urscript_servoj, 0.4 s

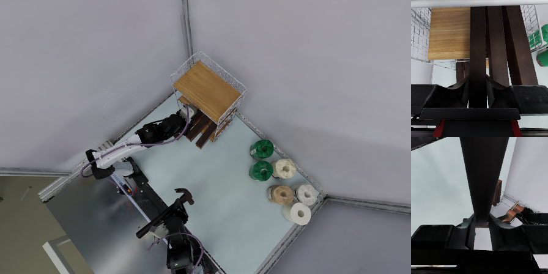R joints 64 66 68 -51 -13 -104, 137 -11 242, 8 67 -74, 9 74 67, 29. L joints -13 87 89 -37 -15 -10, 422 256 279, 82 9 -56, 10 -99 0, 33. Camera 295 -15 1124, 16 19 -97, 77 -64 0
servoj([1.1133, 1.1568, 1.1812, -0.8851, -0.2260, -1.8167]) # right
rq_move(168) # right
servoj([-0.2203, 1.5225, 1.5476, -0.6503, -0.2638, -0.1788]) # left
rq_move(156) # left

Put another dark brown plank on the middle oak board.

rq_move(255) # right
servoj([-0.2110, 1.5159, 1.4735, -0.5362, -0.2902, -0.1643]) # left
rq_move(255) # left
